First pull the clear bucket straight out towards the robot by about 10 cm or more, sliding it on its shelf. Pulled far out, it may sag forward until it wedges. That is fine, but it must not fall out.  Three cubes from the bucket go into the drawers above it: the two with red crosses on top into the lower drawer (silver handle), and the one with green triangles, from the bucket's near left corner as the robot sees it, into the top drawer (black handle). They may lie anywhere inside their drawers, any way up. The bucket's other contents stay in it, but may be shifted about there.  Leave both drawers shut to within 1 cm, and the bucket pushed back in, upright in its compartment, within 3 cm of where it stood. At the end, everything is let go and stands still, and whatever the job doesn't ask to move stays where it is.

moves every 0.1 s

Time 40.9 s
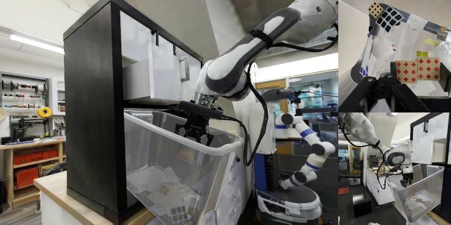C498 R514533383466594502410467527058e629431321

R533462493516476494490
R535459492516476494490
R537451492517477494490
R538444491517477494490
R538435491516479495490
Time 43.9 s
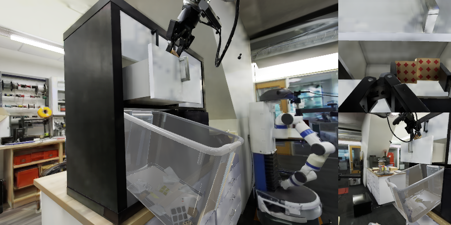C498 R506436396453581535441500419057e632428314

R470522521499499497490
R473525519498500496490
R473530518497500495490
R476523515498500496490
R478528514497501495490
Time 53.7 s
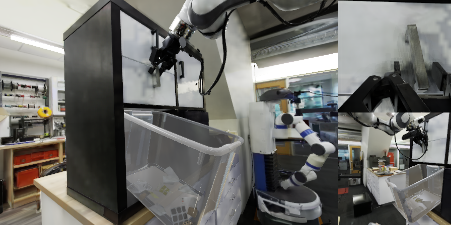C498 R485451408441569541443499418048e624433323

R497498503
R497498503
R497498503
R497498503
R497498503
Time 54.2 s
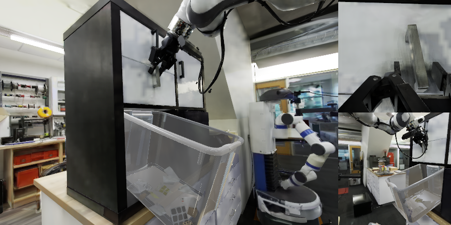C498 R485451408443571542442500419048e623433323

R497498503
R497498503
R497498503
R497498503
R497498503
R503487499502501503500
R509475496502501504500
R515457493504501506500
R520443490505500507500
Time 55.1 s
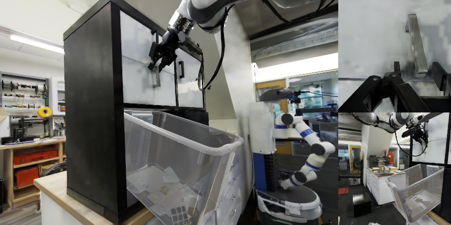C498 R486444408441568544441501419048e624433323

R519437491505500507500
R516437493504500507500
R510445497503499506500
R505453500502499504500
R501465502501499503500
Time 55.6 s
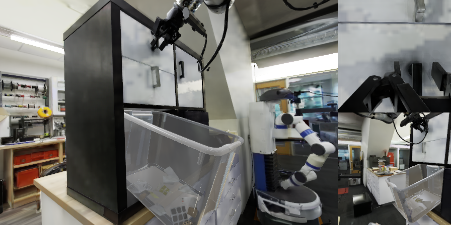C498 R489420407435558549440500420048e625432321

R497473502
R496486501
R497495500
R498500499501498499460
R500502497501498498460
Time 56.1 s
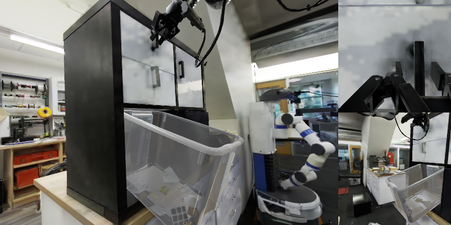C498 R488415409434557549440498420040e623434324

R501502496501498498460
R502501495501498498465
R502501496501499498475
R503502497500499498484
R503502497500499499487
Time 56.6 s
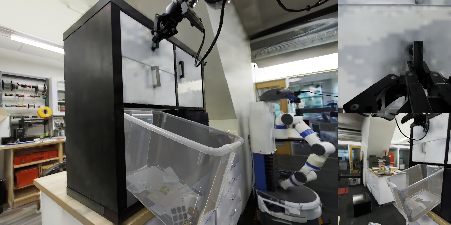C498 R488415409433557548441499420014e622434324

R503502497500499499487
R503502497500499499487
R503502497
R503502497
R503502497
R503502497
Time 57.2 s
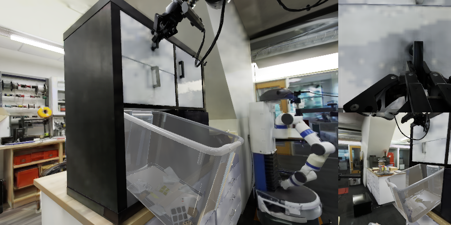C498 R488415408433557548441500419014e623433323

R510502492
R518502486
R528502479
R536502473
R535501474
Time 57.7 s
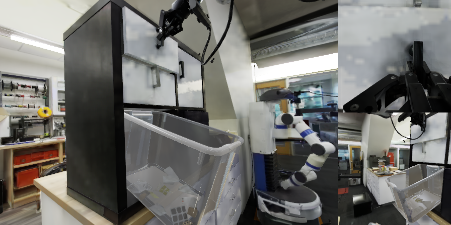C498 R495415403434559547442500418014e629430317

R538501472
R539501470
R537501472
R538501471502502502490
R539501470502502502490
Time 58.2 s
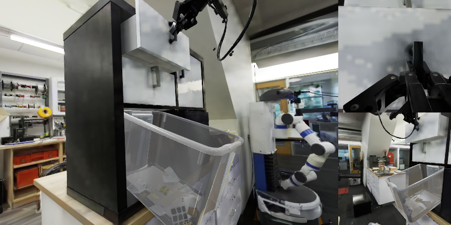C498 R508415394434559547442500418014e642425303

R536501472502502502490
R537501471502501502490
R538501470502501502490
R534501472501501503490
R531501474
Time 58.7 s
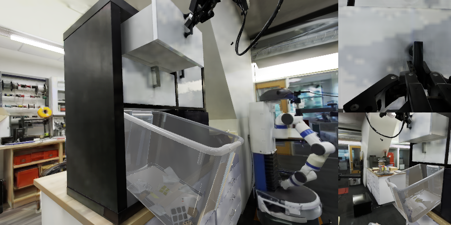C498 R522415384435559547442500419014e653425290

R527501477
R522501481
R517501484
R510501489
R507501491
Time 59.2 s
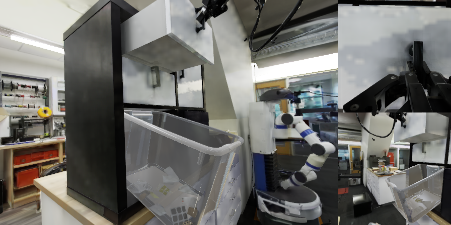C498 R531415377434558548441500419014e661427282

R505501493
R504501493
R503501493
R503501493
R504501493
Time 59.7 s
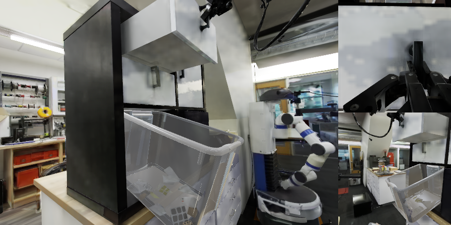C498 R534415375434558548441500419014e663428279

R502501494
R500501496
R498501497
R496501498
R496501499
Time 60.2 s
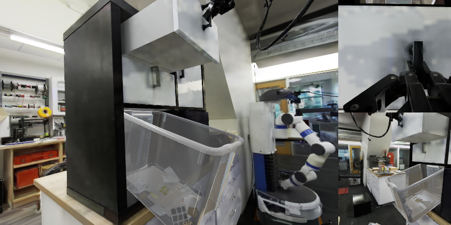C498 R536415374434557548441500419014e665429278

R496501499
R496501499
R496501499
R496501499
R496501499
R496501499
R496501499
R496501499
R496501499
R496501499500500500527
R496501499500500500527
R496501499500500500526
R499496503501501500517
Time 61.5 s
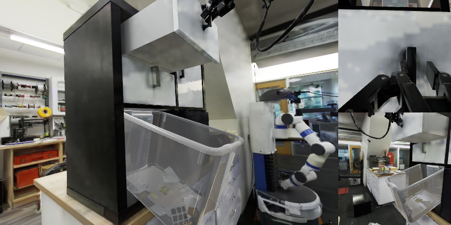C498 R534417372433558546443500418037e665429278

R502492506501502501508
R503491507
R503491507
R503492507
R502494506
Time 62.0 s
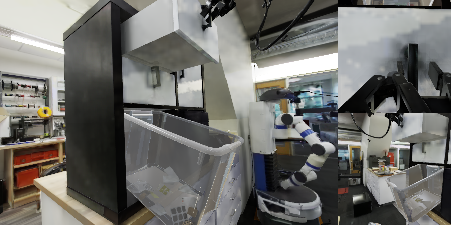C498 R534416373434558547442499419041e665429278

R501497504
R499499502
hold
R509501492
R520500484
R527502479498500503500
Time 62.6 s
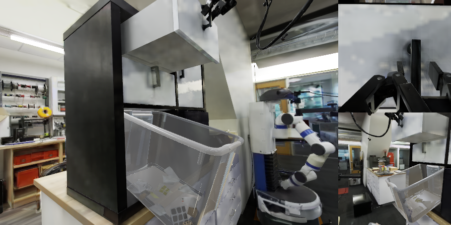C498 R536414373433557549441500419041e665429277

R531507476495499505500
R532523475488499507500
R529536475482499508500
R523549478479499506500
R518556480477499503500
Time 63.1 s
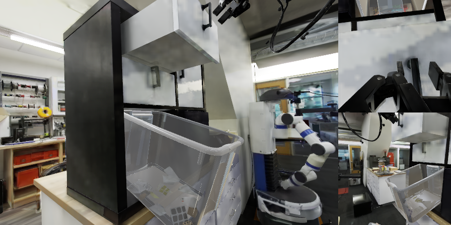C498 R544420369430558542440485422041e673432273

R513553481479498502500
R509553483479498500500
R506553484479499500500
R505554485479499499500
R502554486480499498500
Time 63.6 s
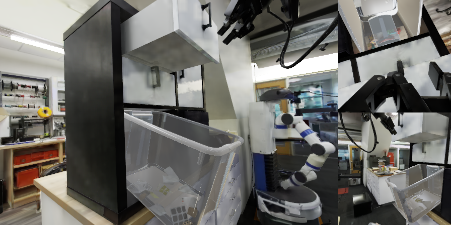C498 R546439367432567530438469428041e675433273

R499554488480499498500
R497554490480499498500
R497541490484499499500
R496541491485499498500
R494542491485499498500
